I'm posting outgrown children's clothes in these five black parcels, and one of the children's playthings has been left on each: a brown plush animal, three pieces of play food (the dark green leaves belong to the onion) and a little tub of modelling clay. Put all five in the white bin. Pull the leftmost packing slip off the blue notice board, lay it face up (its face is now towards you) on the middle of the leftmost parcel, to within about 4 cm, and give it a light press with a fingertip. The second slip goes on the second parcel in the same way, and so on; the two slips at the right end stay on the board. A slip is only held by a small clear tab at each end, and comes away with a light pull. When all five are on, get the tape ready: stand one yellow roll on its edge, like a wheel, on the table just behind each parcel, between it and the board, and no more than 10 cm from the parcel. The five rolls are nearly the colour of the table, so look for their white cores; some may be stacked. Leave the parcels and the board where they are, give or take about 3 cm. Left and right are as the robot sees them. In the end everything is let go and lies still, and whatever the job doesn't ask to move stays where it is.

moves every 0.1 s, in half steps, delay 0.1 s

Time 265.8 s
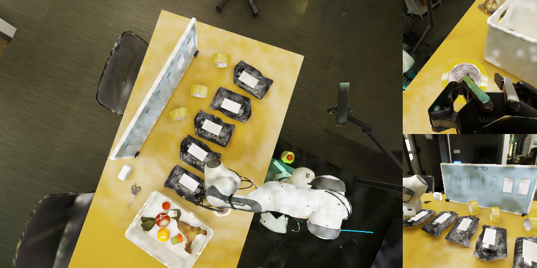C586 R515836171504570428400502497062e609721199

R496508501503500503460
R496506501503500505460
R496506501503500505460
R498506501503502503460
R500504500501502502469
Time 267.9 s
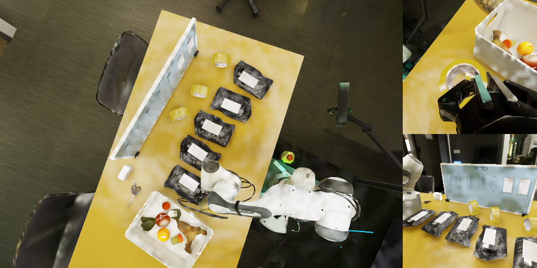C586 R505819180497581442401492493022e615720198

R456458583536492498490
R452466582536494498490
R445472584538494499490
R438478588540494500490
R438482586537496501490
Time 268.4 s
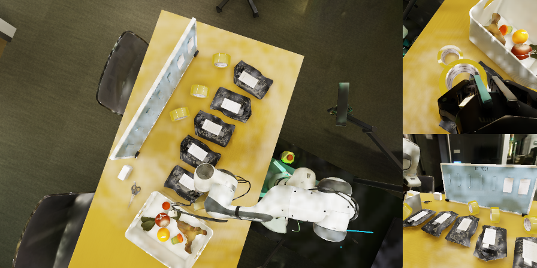C586 R497814192496592461402489484022e613721198

R433486588539496502490
R432490592541496504490
R435492589539498503490
R435494589539498503490
R434496593541498504490
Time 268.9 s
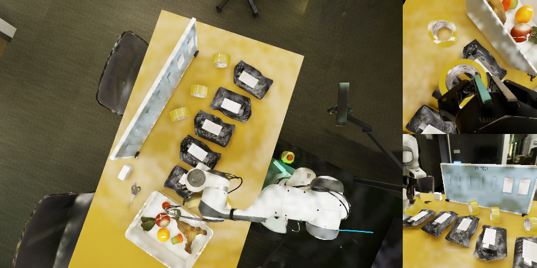C586 R486814206492598482404488476022e606721199

R435498589538498505490
R435502591538498505490
R434506595540498506490
R436508593538498505490
R434512593540498506490
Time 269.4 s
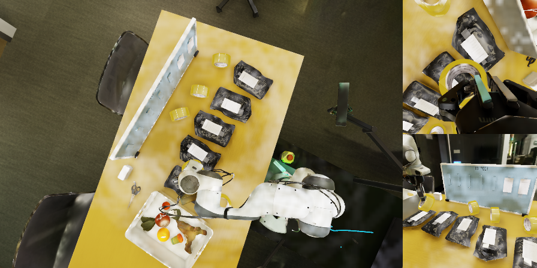C586 R475816219487599503406489469022e599723201

R432514594540498506490
R434516593539500508490
R434520593539500508490
R434522595539498508490
R433522597539498508490
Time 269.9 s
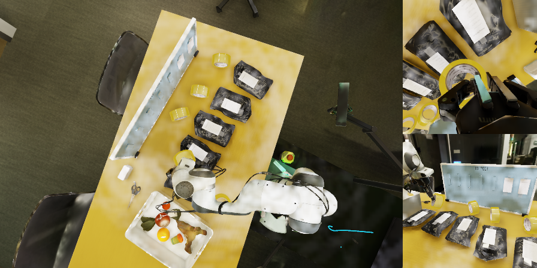C586 R465821231481595524408491462022e591726203

R432526600539498510490
R432528600539498510490
R432530600539498510490
R447518578531500507490
R446518575531500507490
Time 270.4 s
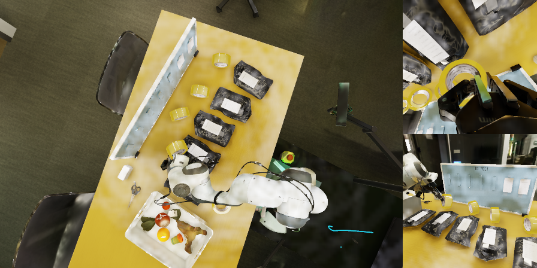C586 R455830245474587541410495456022e582730206

R441518576533500508490
R436524585538498512490
R446518575533500510490
R452528567527500508490
R459528559523502507490
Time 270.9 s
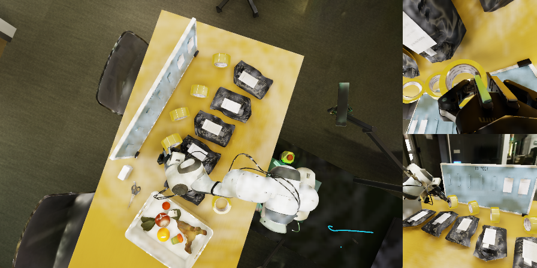C586 R448837254469579553412498452022e573735208

R461526553521502506490
R466522548521502506490
R468514544519502506490
R472506544517502505490
R473500542517502507490
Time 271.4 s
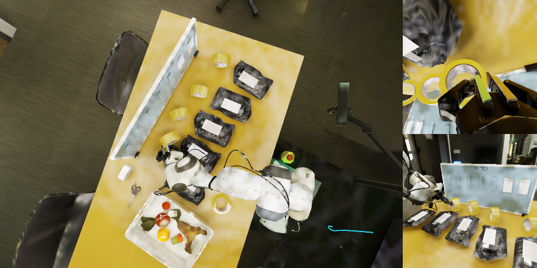C586 R445845257468576557412500452022e567740208

R478490539515502507490
R481490534513502506490
R484496531511502503490
R487500529511502503490
R487506529510502503490
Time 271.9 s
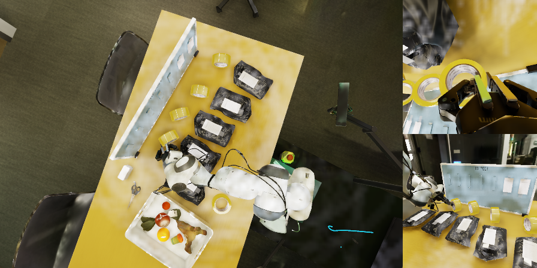C586 R443846258467574559413500451022e566741208

R489506530510504503490
R489506530510504503490
R489506530510504503490
R491506529510504503490
R491506529508504502490
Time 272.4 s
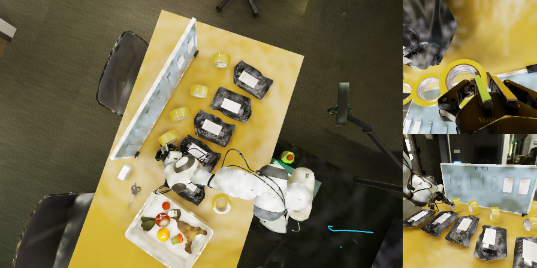C586 R443846258466573559413500451022e565742208

R491504529508504502490
R491504529508504502490
R492504525508502502490
R496504520
R499502510
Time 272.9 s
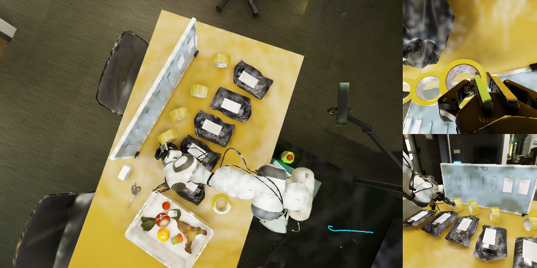C586 R442847261466571562412500452022e564743208

R503502505
R504502501
R504502499
R504502499
R504502499501500498524
R504502499501500498525
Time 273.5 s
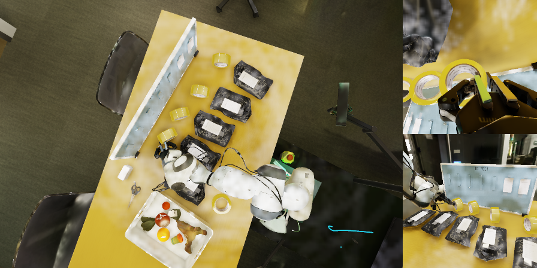C586 R441847262466571562412500452022e563744208

R504502499501500498524
R502496499500500500516
R499486498499500502508
R499482498
R501484498
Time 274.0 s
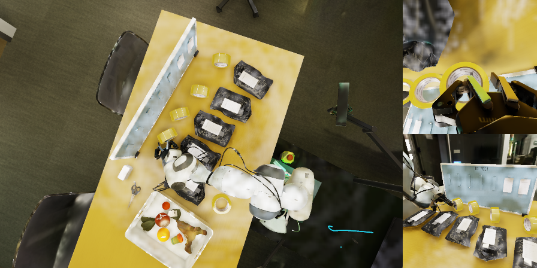C586 R441848262467571562412501452046e563744208

R503488497
R506492495
R507494496
R507498496
R507500496
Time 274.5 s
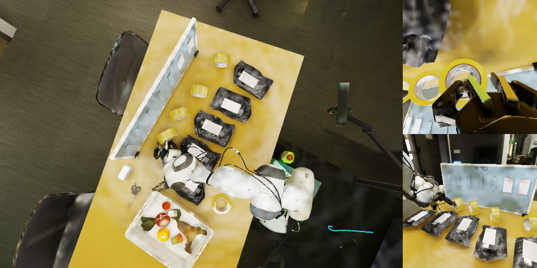C586 R441847262466570562412500452046e564743208

R517486480
R523468465
R535448448499500498500
R546434437497500495500
R565446432492496485500
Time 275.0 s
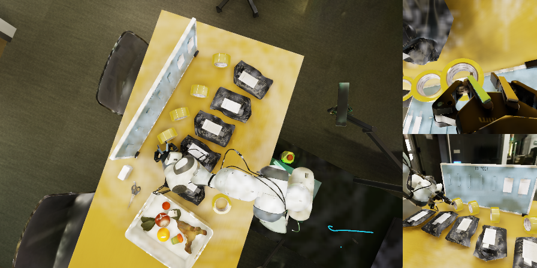C586 R443841256464570561413499451046e568740207

R580462428483492474500
R578480442482492469500
R581494445479488464500
R583502446476484461500
R567506460480486469500
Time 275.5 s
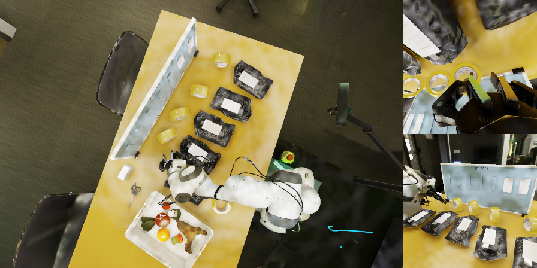C586 R454836243472581551417506445046e578732204

R568504456478486468500
R573504451475484465500
R561504458478486468500
R565500453476484468505
R568500448475484465505
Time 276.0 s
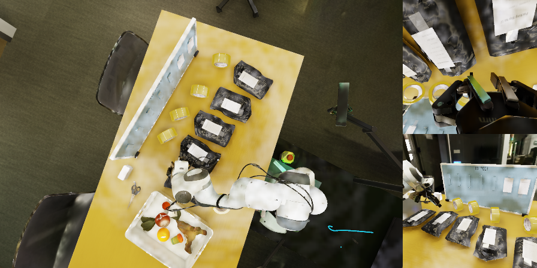C586 R465837235483591539423513437047e583729203

R557502457478486470500
R561500452476484470500
R565500445473482467500
R556500454475486472500
R557498450473484471500
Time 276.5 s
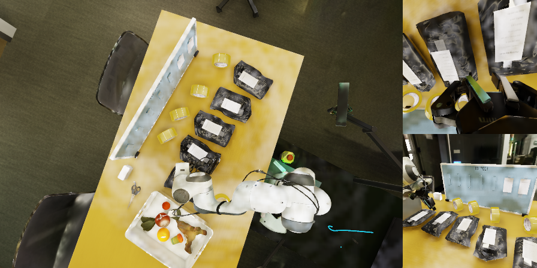C586 R476838225498597526432518429051e587727202

R563498444470484468500
R550496453475486473500
R551494449473484471500
R555494442470482468500
R542492450473486473500
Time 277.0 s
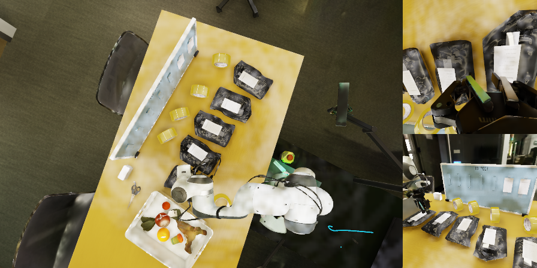C586 R488838216514598514442520421051e588727202

R544492446471486472505
R549492442468484469505
R536492450472486475500
R538492445471486472500
R544494438468484469500
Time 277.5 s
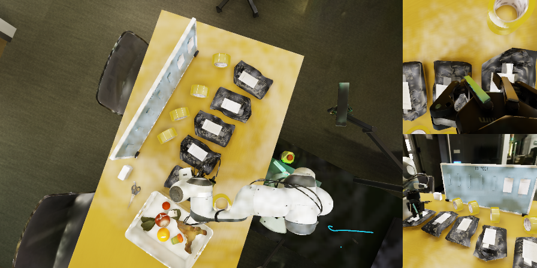C586 R499838208530595505452519414056e588727201

R531496447471488472500
R532498443469486472500
R538500438466484469500
R527500446468488474500
R526500443469488472500
